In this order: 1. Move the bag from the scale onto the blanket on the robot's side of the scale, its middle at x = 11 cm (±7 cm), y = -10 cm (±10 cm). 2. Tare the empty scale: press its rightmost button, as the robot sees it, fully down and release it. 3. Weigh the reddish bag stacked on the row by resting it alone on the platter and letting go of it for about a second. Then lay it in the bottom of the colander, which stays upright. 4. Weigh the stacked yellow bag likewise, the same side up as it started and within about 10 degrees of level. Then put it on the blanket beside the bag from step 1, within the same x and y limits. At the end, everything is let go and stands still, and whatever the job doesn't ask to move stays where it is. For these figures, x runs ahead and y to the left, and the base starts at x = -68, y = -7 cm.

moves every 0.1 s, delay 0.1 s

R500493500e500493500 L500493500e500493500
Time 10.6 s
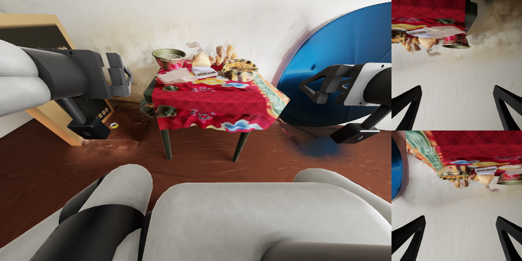C546 R581530318497539592400499497089e620567231 L456525316497533594400499497089e420567230

R502487500e499487499 L500487501e500486500
R502484500e498484499 L501485501e501482500
R501486500e495485499 L502487502e504483500
R501491500e493490499 L501492502e506489501
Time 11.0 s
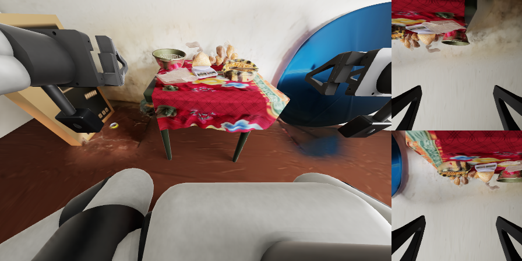C546 R581524318497538593400499497089e621562231 L455519315497531595400500497089e418563230

R502498500e491498499 L501499502e508497501
R502502500e490503498 L501502501e509501500
R503500499e490504498 L500502501e509502500
R503500499e490504498 Le509503500
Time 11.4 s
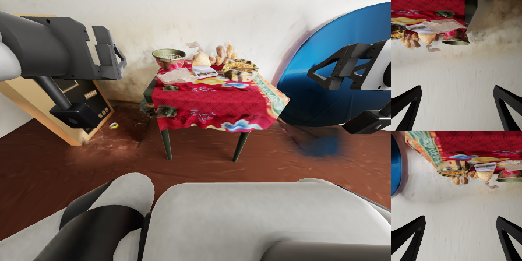C546 R581523318497538592400499497089e622559231 L456517315497532595400500497089e417559230

R503500499e490504498 Le509503501
R503500499e490504498 Le509503501
R502500500e490504499 Le510503500
Re490503499 Le510503500
Re490504499 Le510503500
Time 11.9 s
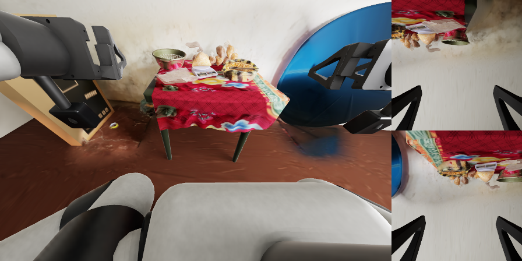C546 R581523318497539592400499497089e622559231 L456517315497532595400499497089e417559230

Re490503499 Le510503500
R500493500e500494500 L500493500e500493500
R501486500e500487500 L501486500e500486500
R499483500e499482498 L500483500e501483499
R498483500e497479494 L501484500e502481496
R498479500e497475493 L500480500e503478495
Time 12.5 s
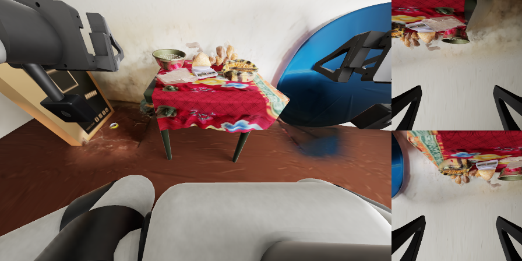C546 R580514321497539592400498498089e621552236 L455509319497532595400499497089e415551235

R499478500e497474494 L500478500e503477496
R499478500e498475496 L499477500e502477498
R499479501e499476497 L500476500e501478499
R499480501e498477496 L500479500e501479499
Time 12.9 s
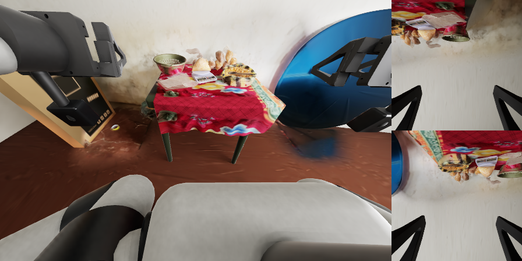C547 R579517320498539592400498498089e620555233 L453512318498533595400499498089e414554233

R498479500e498476496 L500479500e502479498
R499478501e499476497 L500476499e501478499
R499479500e498477496 L499479500e502479498
R499479500e498475495 L501480500e502478497
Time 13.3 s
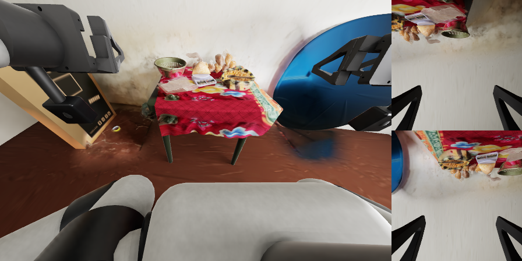C546 R578519319496539592400498497089e619556234 L452514316497532595400499497089e414556231

R499478501e498475496 L500476499e502478498
R500478501e499476498 L500475499e501478499
R499480500e499477497 L499479500e501479499
R498479500e498476496 L500480501e502479498
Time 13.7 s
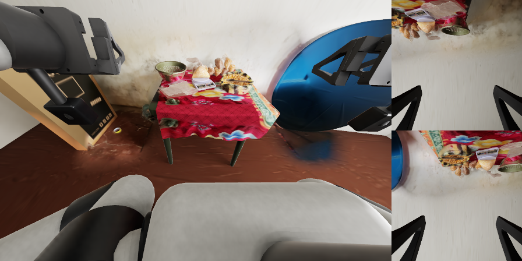C546 R577519316499539592400498500089e616557229 L452514316499532595400499500089e411556232

R499478501e499476498 L500476500e501478499
R499479500e498477496 L500478500e501479498
R498479500e498476496 L500480500e502479498
R499479500e497476494 L500480500e502479496
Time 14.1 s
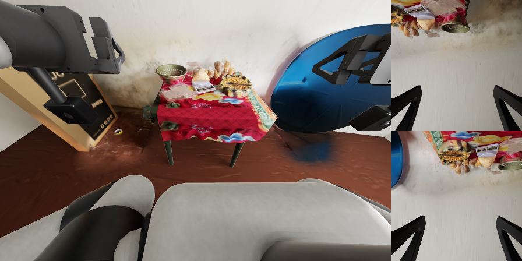C546 R576522316497539592400498497089e618559231 L450516313497533594400499497089e412558228

R499479500e497475493 L500478499e503478495
R499479501e497475494 L500477499e502477497
R499479501e498475496 L499476500e502478498
R500479500e498476495 L499479500e502479498
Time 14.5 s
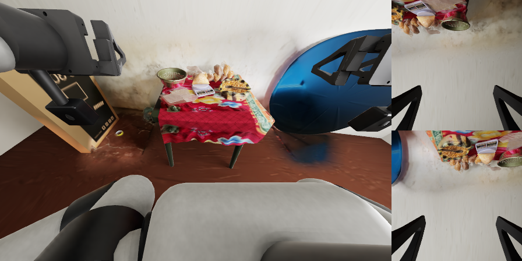C547 R577519316498539592400498499089e617557230 L451514315498533594400499498089e411556231

R499478500e498475494 L500478500e502478497
R498479501e498475496 L500477500e502478498
R499480501e497476494 L499479500e502479497
R498479500e497475494 L500478499e503478496
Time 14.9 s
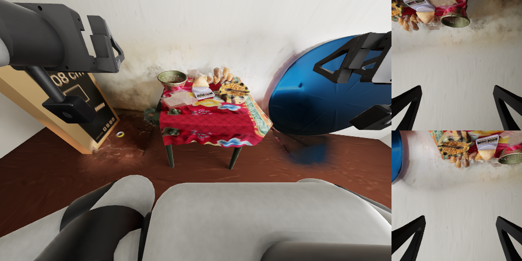C546 R577517320498539592400498498089e618555234 L451512318498533594400499498089e412554234

R498479500e498475495 L500477499e502478497
R499480500e497476493 L500479500e502479496
R499478500e497475493 L500479500e503477496
R499478501e498474494 L500477499e502477497
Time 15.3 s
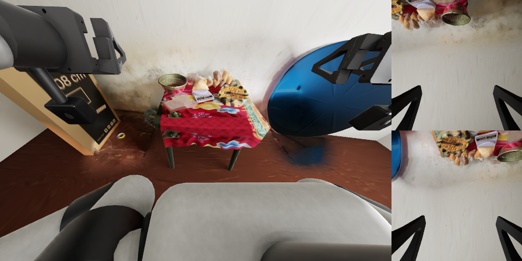C546 R579516320497539592400498498089e620554234 L454511318497533594400499498089e415553233

R499479501e497476493 L499478500e503478496
R498479500e497474492 L500478500e503477495
R499479500e497474493 L500477499e502477496
R500478500e498475495 L499477499e502478498
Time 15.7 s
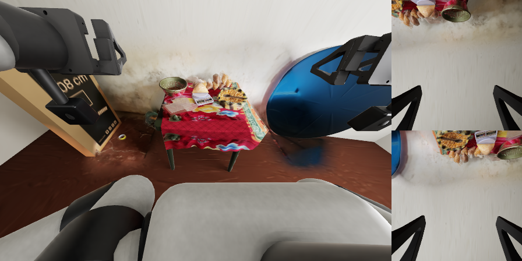C546 R578519318497539592400498497089e619557232 L453514316498533594400499498089e414556231

R500478501e499476497 L500476500e501478499
R499479501e498477496 L500478500e501479499
R499481500e498478496 L501482500e502481498
R498489500e497486494 L500489500e502488496
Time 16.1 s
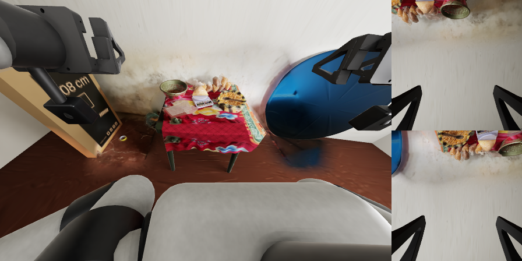C545 R579519316498539592400498498089e619556230 L453513315498533594400499498089e413556230

R498495500e497490494 L500493499e503493496
Re498495495 L500497499e502498497
Re498496495 Le502499497
Re498496495 Le502500497
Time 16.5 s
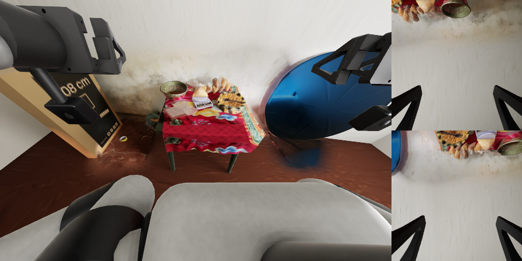C546 R578520319497539592400498497089e620557234 L453515317497533594400499498089e414557232

Re498496495
Re498496495
Re498496495
Re498496495
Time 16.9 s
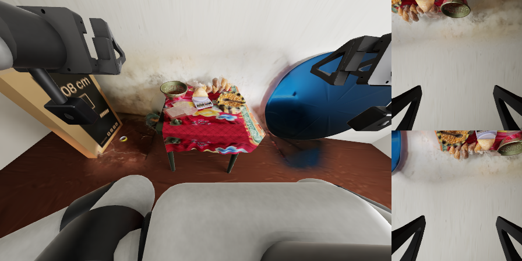C546 R578520319497539592400498497089e620558234 L453515317497533594400499497089e414557232

B505500500
B510500499
B515500499
B518501499
B519501499
B519501499
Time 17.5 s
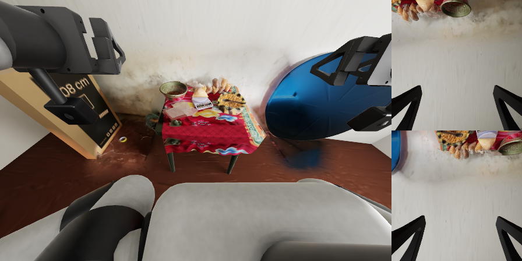C546 R578517323497539592400498497089e620554237 L453511320497532595400499497089e414553235

B519501499
B519501499
B519501498
B519501498
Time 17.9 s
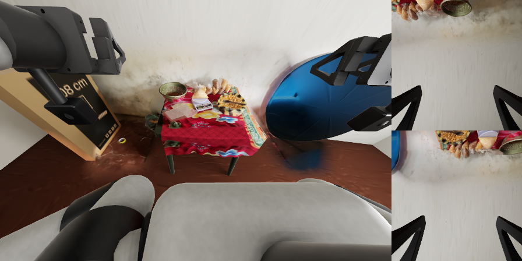C546 R577519319497539592400498498089e618556233 L452514317498532595400499498089e413556232

B519502499
B519502499
B519502499
B519502499
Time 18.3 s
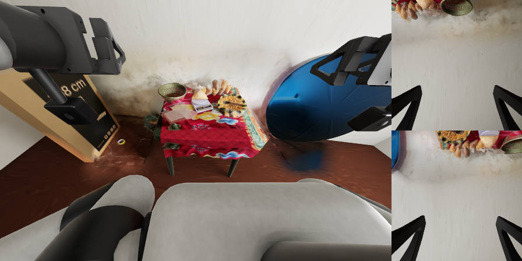C546 R578521319498539592400498498089e618558232 L453515318498533595400499499089e413557233

B519501499
B518501498
B518501498
B518502499
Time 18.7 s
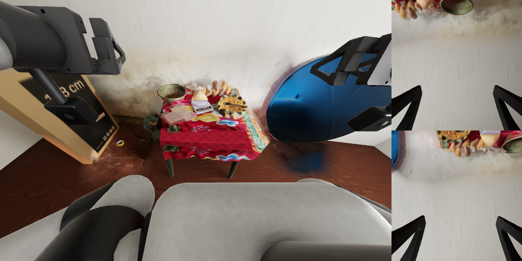C546 R577520317498539592400498498089e618557231 L452514316499533595400499499089e412556232

B519502499
B519502499
B519502499
B519501499
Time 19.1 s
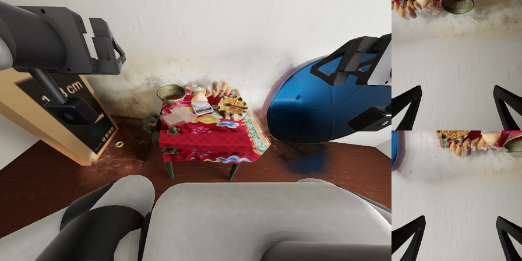C545 R576519319498539592400498498089e617556233 L451513317498533595400499498089e411555233

B519501499
B519501498
B519502498
B519502499
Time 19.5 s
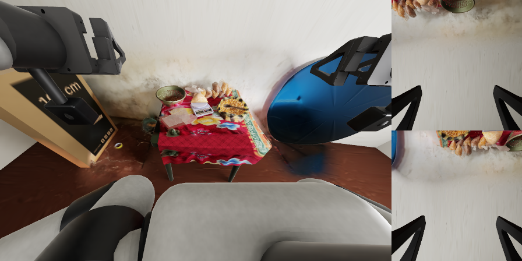C546 R577520318498539592400498498089e618557232 L452515317498533595400499498089e412557232

B519502499
B519502499
B519501499
B519501499
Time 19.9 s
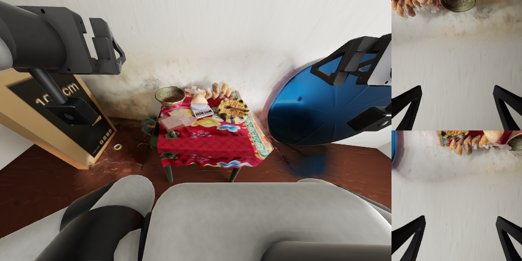C547 R582519316497539592400498498089e623556230 L457513313498533595400499498089e417555229

B518501498
B518501498
B518501499
B519502499
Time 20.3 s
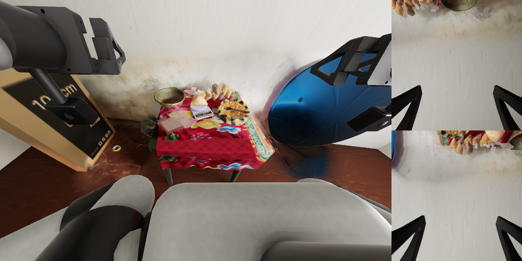C546 R579516319498539592400498499089e619553232 L454510318499533595400499499089e414552234

B519502499
B519502499
B519502498
B519501498
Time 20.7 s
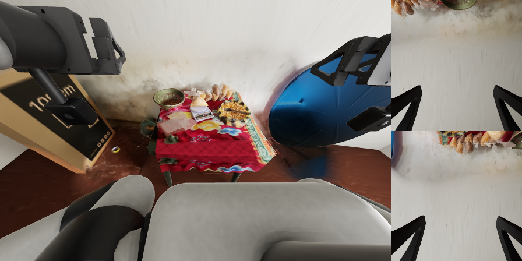C546 R577519319498539592400498498089e617556233 L451513317498533595400499498089e412555233

B519501499
B519501499
B519501499
B519501499
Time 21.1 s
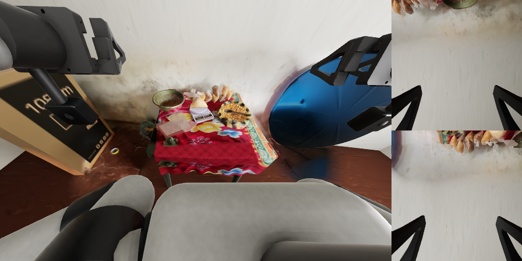C546 R576520320498539592400498498089e616557233 L450514318498533595400499498089e410556234

B519501499
B519501498
B518501498
B518501499
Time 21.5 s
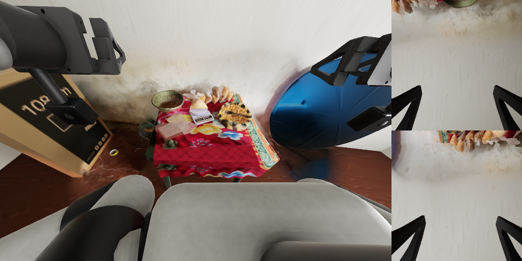C546 R577517321498539592400498498089e618555235 L452512320498533595400499499089e412554236

B518502499
B519502499
B519502499
B519501499
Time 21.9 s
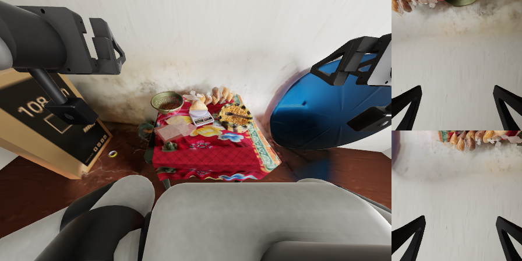C546 R576516323498539592400498498089e617553237 L451510321498533595400499498089e411552237

B519501498
B519501498
B519501498
B519501499
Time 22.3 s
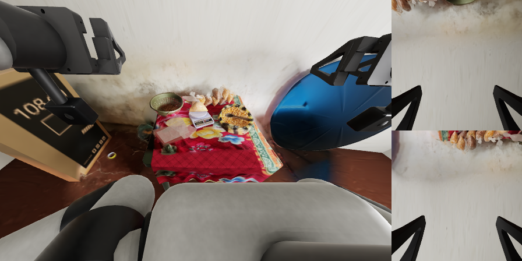C545 R578514316498539592400498498089e618551229 L453509315498533595400499499089e413551230

B519501499
B519501499
B519501499
B519501499
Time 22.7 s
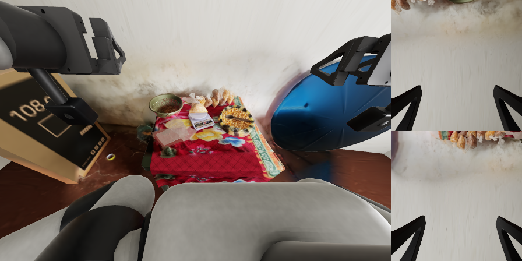C546 R578520321497539592400498498089e619557235 L453514319498533595400499498089e413556234

B519501499
B518501498
B518501499
B518501499
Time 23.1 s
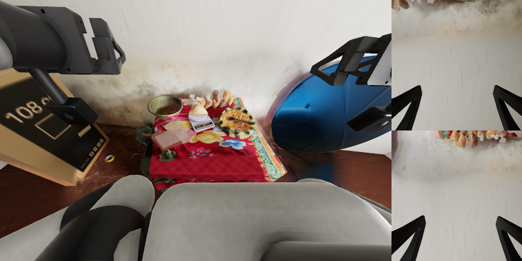C546 R580522321499539592400498499089e620559234 L455516321499533595400499499089e414558237

B519501499
B519501499
B519501499
B519500500
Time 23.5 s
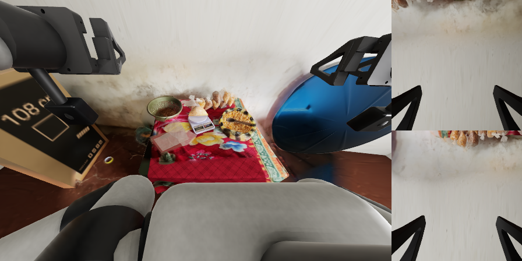C545 R576519320497539592400498497089e618556234 L451513317497533595400499497089e412555233

B519500500
B519500500
B519500500
B519500500
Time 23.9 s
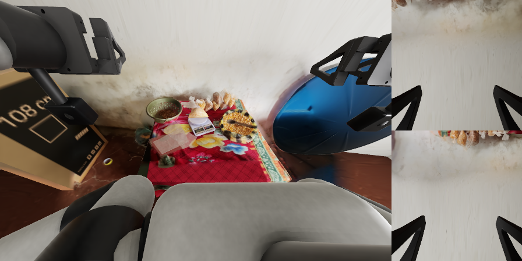C546 R576521316497539592400498497089e618558230 L451515313497533595400499497089e412557228

B519499500
B519499500
B519499500
B519499500
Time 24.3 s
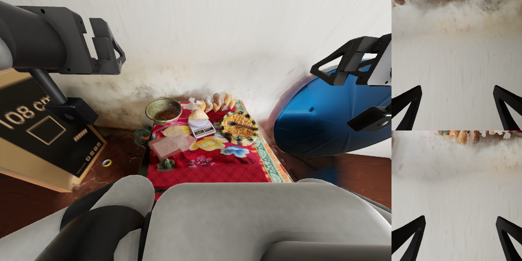C546 R576524314498539592400498499089e616561228 L451518313499533595400499499089e411560229

B520499500
B520499500
B520499500
B519499500
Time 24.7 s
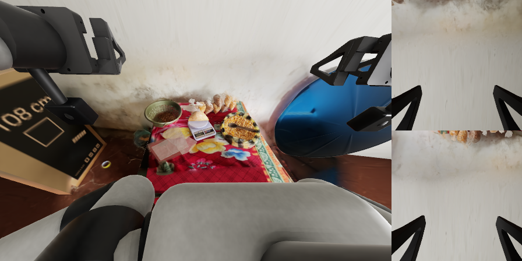C546 R576521316498539592400498498089e617558230 L451515314498533595400499498089e411557230

B519499500
B519499500
B519499500
B519499500
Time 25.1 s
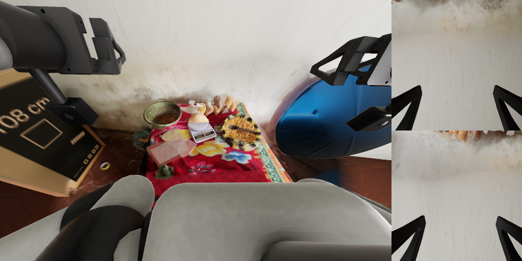C546 R574519318498539592400498498089e615556231 L449513316498533595400499498089e409555232

B519499500
B519499500
B519499500
B519499500
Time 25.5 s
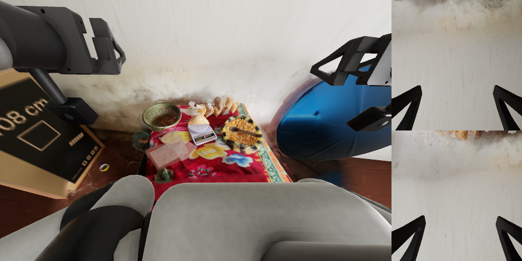C545 R576518318498539592400498499089e616555232 L451513317499533595400499499089e411555233

B519499500
B519499500
B519499500
B519499500
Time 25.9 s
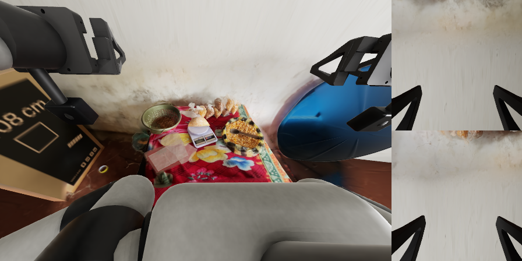C546 R578521319497539592400498497089e619558233 L452515317497533595400499498089e413557232

B519499500
B519499500
B519499500
B519499500
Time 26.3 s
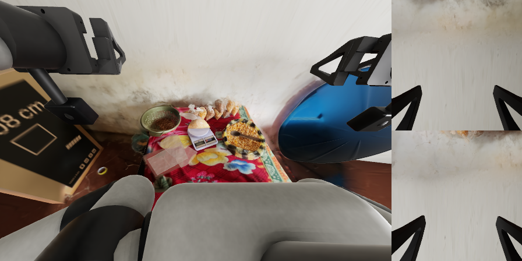C545 R577520320497539592400498497089e618557234 L452515317498533595400499498089e413557233

B519499500
B519499500
B519499500
B519499500
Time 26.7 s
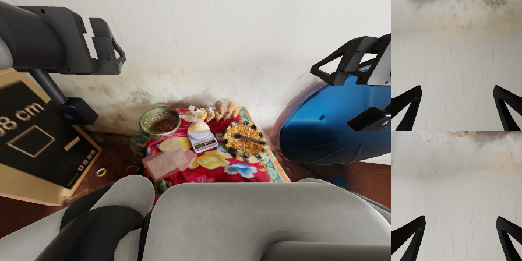C546 R576515317497539592400498498089e617552231 L451509316498533595400499498089e411551231

B519498500
B519498500
B519499500
B520499500
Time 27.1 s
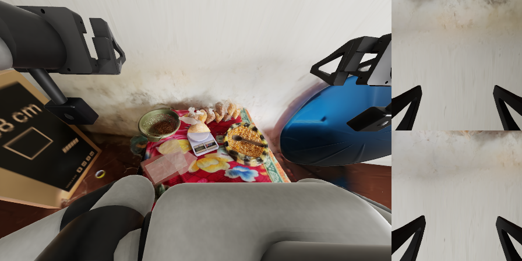C546 R582517320496539592400498497089e624554235 L457511317497533595400499497089e418553232

B520499500
B519499500
B519499500
B519499500
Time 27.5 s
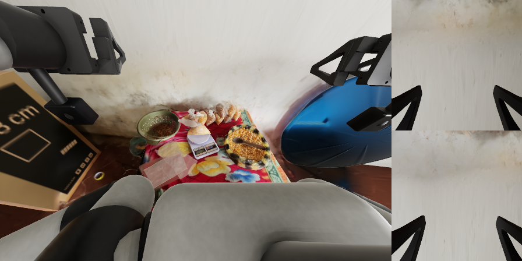C545 R580520323496539592400498497089e622557237 L455514319497533595400499497089e417556235

B519499500
B519499500
B519499500
B519499500
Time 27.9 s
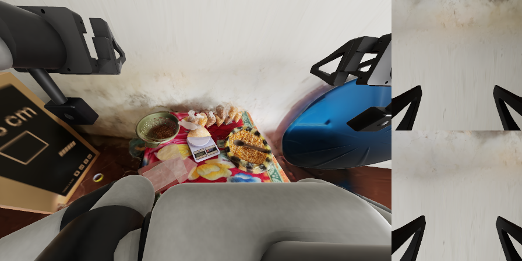C546 R578520319497539592400498497089e620557233 L453515316497533595400499497089e414557231

B519499500
B519499500
B519499500
B519499500
